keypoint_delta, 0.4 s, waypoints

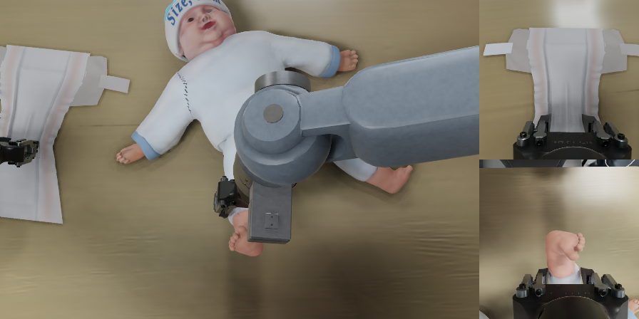R 5 819 198, -13 99 -3, -99 -13 4, 48. L -373 934 355, 5 88 47, 99 1 -11, 47. Camera 948, 0 94 33, 100 0 0

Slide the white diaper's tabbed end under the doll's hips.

R494456562500493463510500470 L505495490493500501504500498
